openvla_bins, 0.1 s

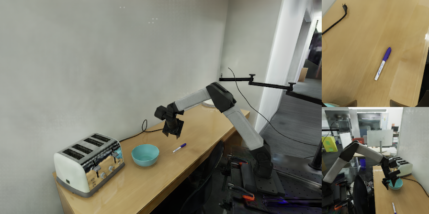R 71 187 1000, 17 49 85, 93 19 -30, 59. Camera 673, 0 -94 -34

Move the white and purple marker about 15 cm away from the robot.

128 134 135 127 141 133 201
